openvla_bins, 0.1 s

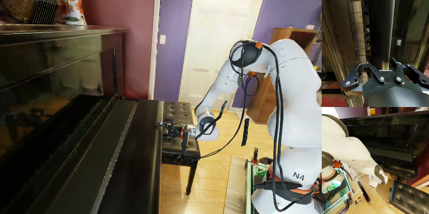R -27 132 973, -100 -7 0, 6 -92 -38, 73. Camera 588, 10 -90 -42

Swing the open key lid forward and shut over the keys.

128 133 130 128 129 126 212
